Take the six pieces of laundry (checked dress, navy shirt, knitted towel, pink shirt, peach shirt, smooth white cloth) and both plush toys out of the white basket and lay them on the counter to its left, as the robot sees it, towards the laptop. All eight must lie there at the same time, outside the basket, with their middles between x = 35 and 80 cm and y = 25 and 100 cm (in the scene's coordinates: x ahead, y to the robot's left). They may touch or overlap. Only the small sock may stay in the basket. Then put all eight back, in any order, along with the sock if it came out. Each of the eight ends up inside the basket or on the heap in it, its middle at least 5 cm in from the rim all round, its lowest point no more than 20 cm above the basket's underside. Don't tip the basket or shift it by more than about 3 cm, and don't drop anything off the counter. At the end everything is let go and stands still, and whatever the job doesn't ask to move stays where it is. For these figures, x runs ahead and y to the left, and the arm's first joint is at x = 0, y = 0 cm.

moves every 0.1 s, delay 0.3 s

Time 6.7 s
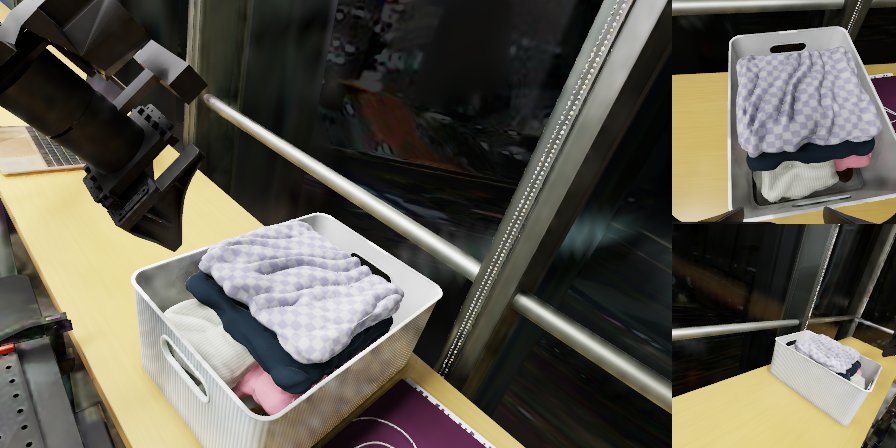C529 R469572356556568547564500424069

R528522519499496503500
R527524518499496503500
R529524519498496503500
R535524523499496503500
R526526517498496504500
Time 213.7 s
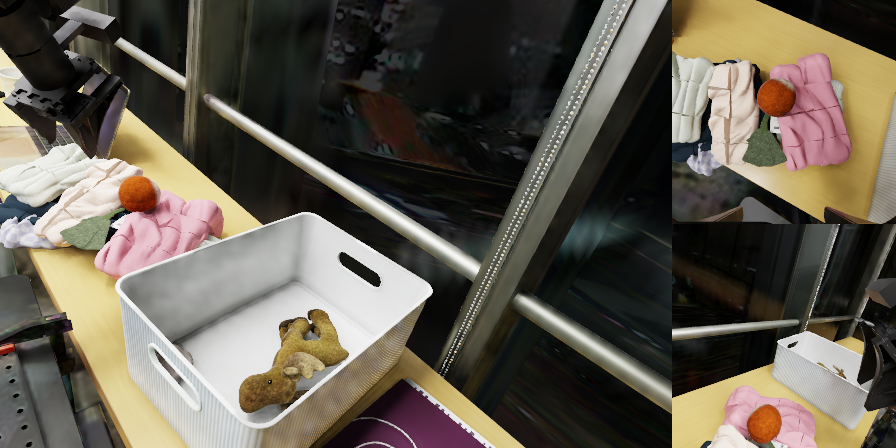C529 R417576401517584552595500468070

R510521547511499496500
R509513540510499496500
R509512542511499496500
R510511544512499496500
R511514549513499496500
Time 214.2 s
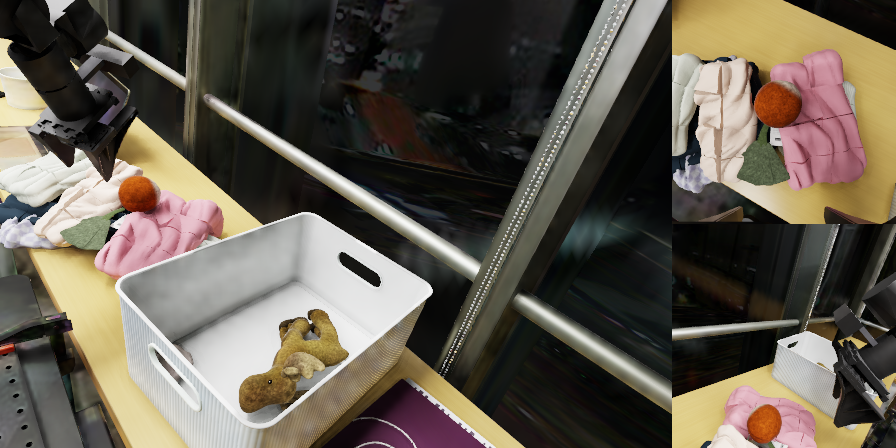C529 R419590410516584551595500469070

R509512540511499496500
R508516538509499497500
R509518538509499497500
R510518541510499497500
R509523537508499497500
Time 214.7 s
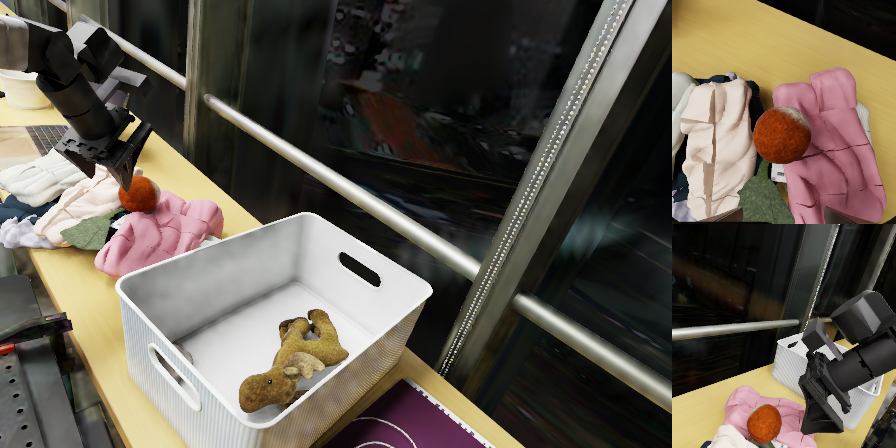C529 R421598421517581555595500470070

R508526534507499497500
R508525532507499497500
R508524531507499498500
R508520529507499498500
R508516527507500498500
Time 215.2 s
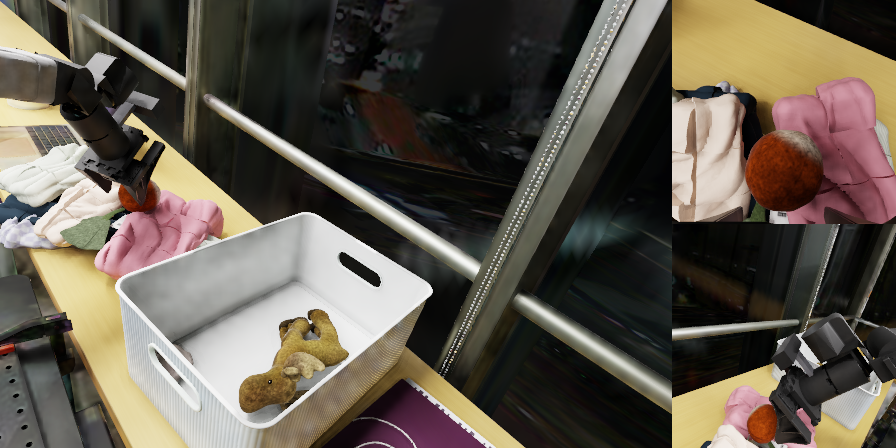C529 R423610430518580558595500470070

R507508522506500497500
R506501518507500497500
R504496515506500498460
R503495513506499498460
R503495512506499498460
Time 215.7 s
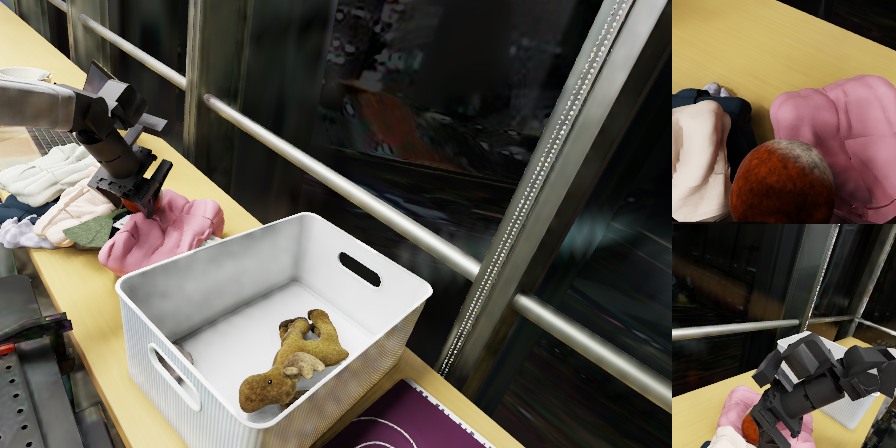C529 R425619435518580558595500470070

R503498511505499498460
R503498510504500498460
R503499509504500498460
R501490506504500498490
R500481502504499499490
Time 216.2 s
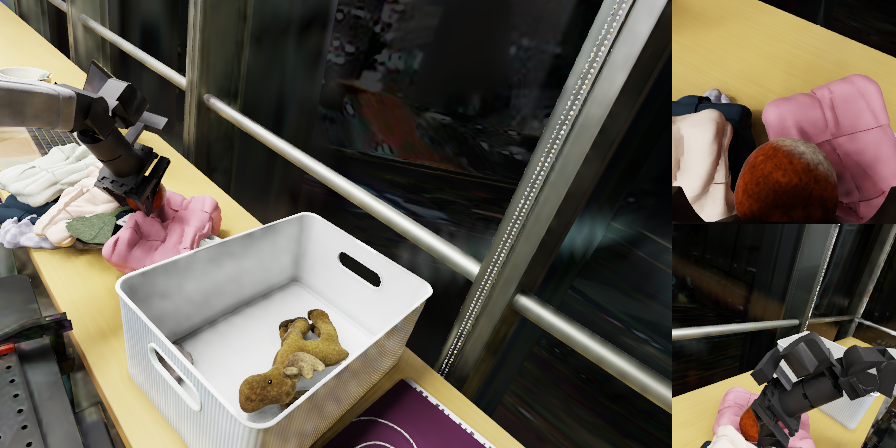C529 R425618437518578560595500470050

R498468497503499499490
R497456491503500499490
R497443488503500498490
R496431485504500498490
R495429485504500499490
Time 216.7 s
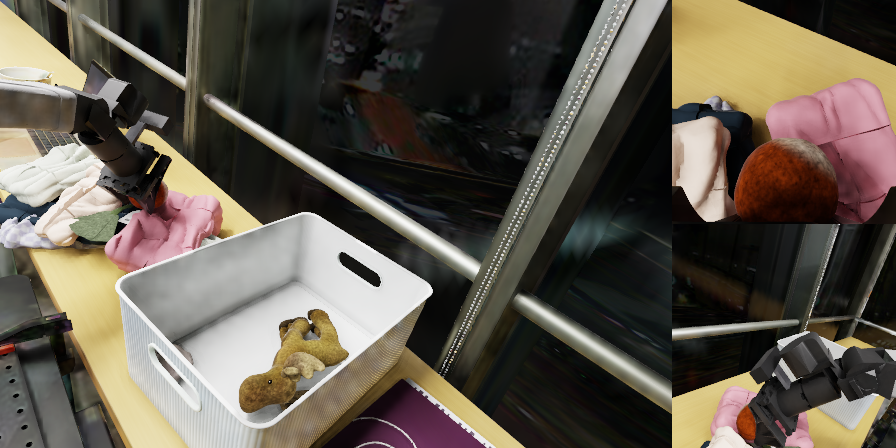C529 R425617438519577562595500470050

R494437482
R494456481
R494471481496500501490
R494478481496500501490
R495477483496500501490
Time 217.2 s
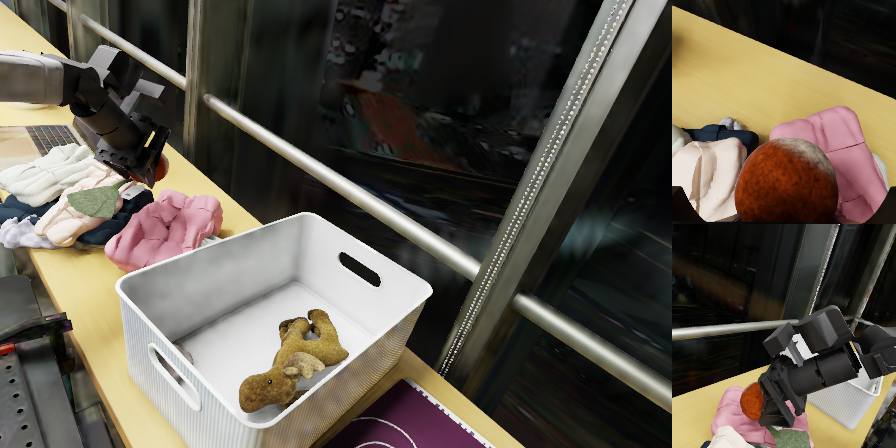C529 R426602439521571567595500470050

R495476484
R495476485
R496477487
R497477490
R498482494
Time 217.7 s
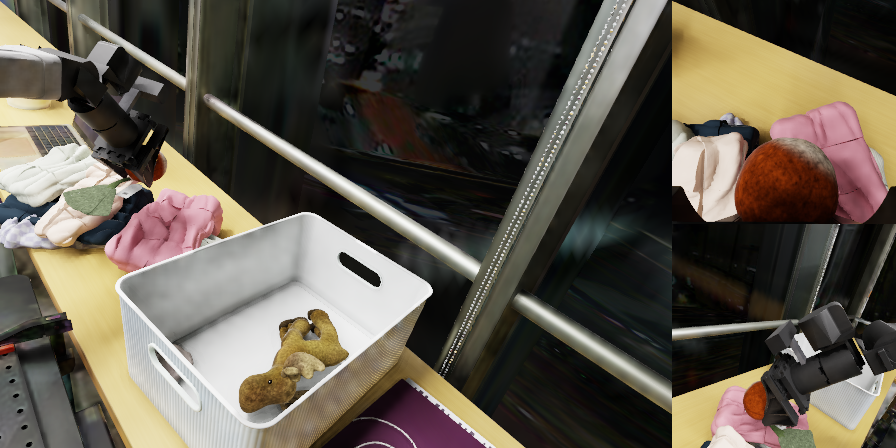C529 R425602436520574565595500470050

R499491497
R499502499
R499510499
R500511499
R500510500
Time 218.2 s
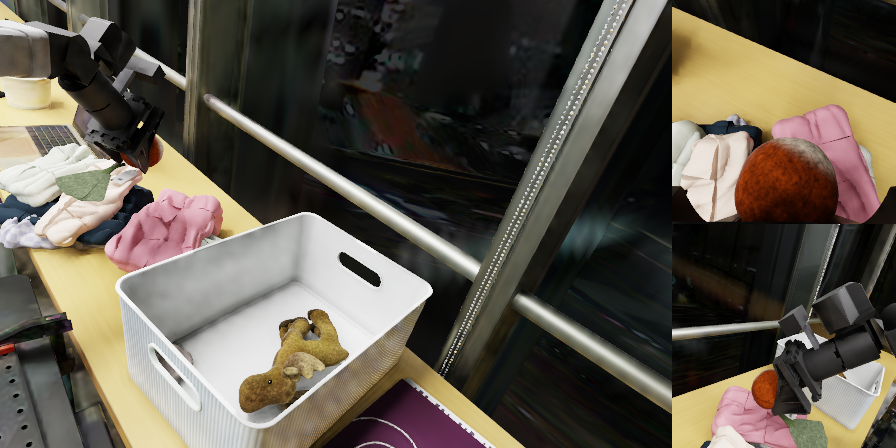C529 R424593434520573566595500470050

R500509501
R500509501
R501509501
R501508501
R501508501
R501508501
R509500493500499500490
R518491486502499499490
R530479474503499499490
R543458465506499498490
R539445477510499497490
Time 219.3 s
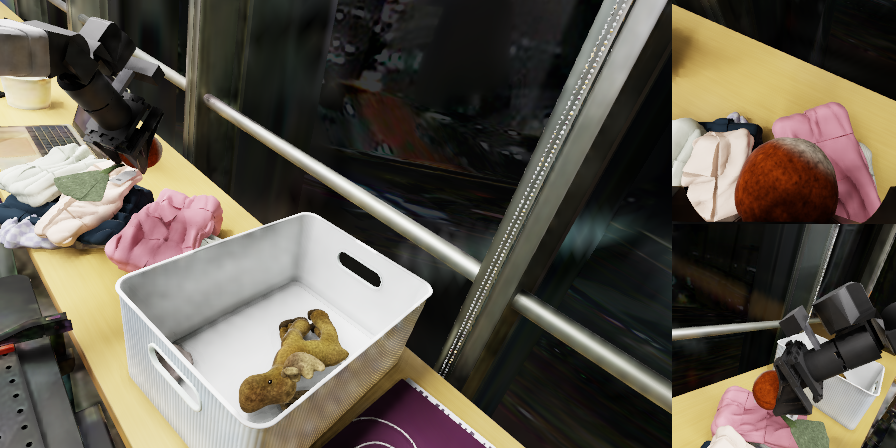C529 R424596433519574564596500471049

R537438480513499495490
R527445481511498496490
R524455479509497497490
R515467485507496498490
R521472480506498498490
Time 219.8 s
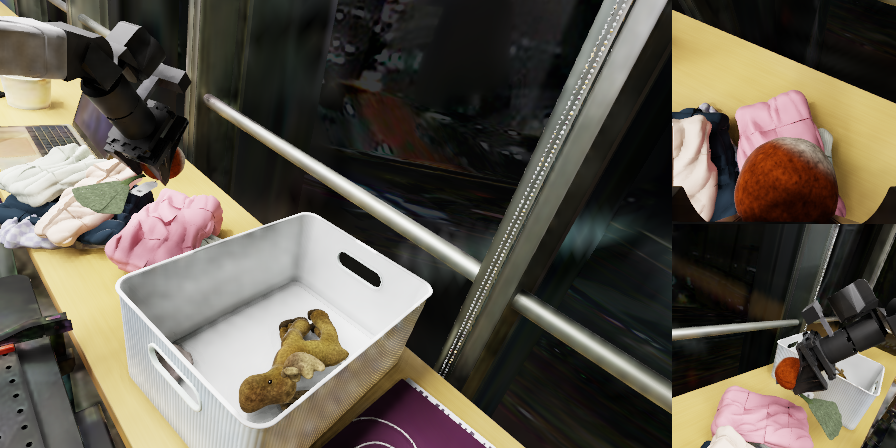C529 R439589421522573564595500468049

R528473475506499498490
R533469471507500497490
R526468478507500497490
R527467478508500496490
R526469479508499496490
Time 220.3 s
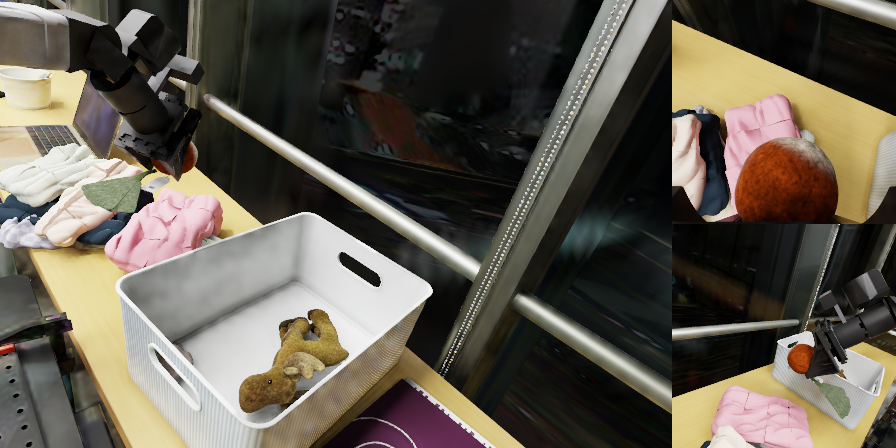C529 R448585415521572566595501468049

R530471475508499496490
R525473481508500496490
R528475479507501496490
R529476478507501496490
R532476476508501496490
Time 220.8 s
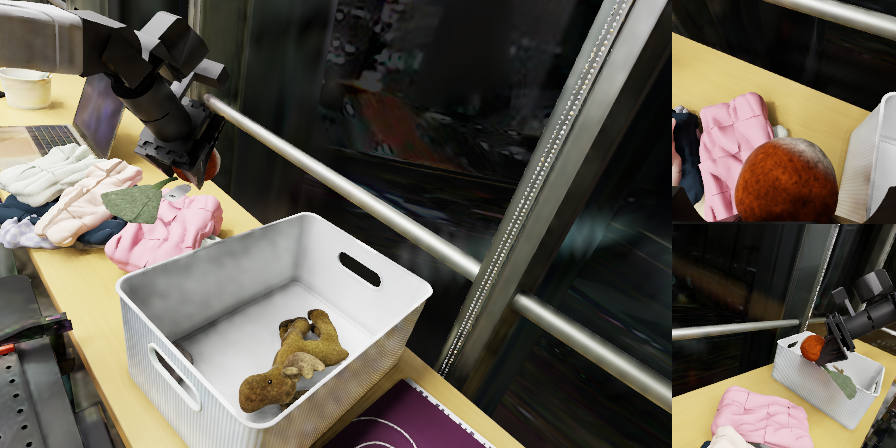C529 R459582406523571567594502465049

R526476481507501495490
R528477479507501495490
R528478479507501495490
R532479477507501495490
R526480481506501495490
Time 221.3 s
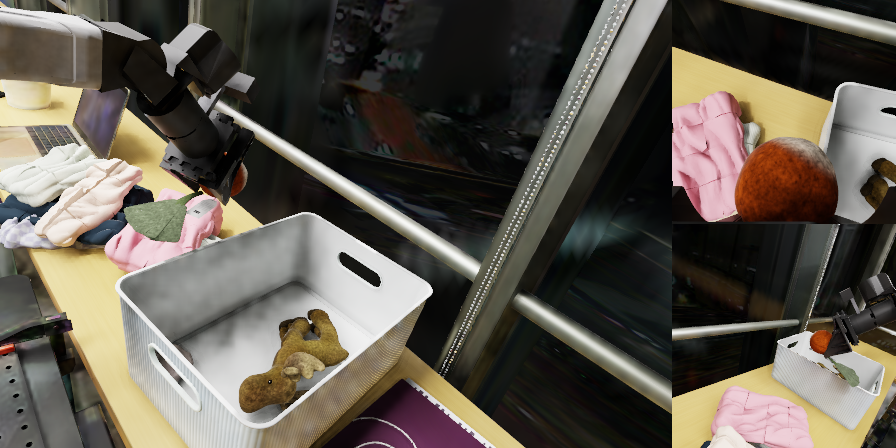C529 R471582397527569567592502460049

R529486480505501495490
R529492481504501496490
R533497479503501496490
R528497484503501497490
R526510486501501498490
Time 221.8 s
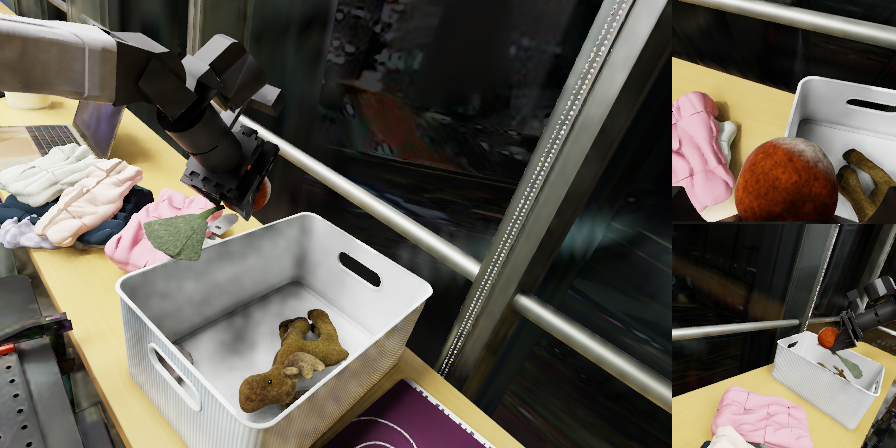C529 R480581389530568567590503457049

R521524489498500500490
R520535489496499502490
R516544490494499503490
R513545490492500503490
R509544491492500503490
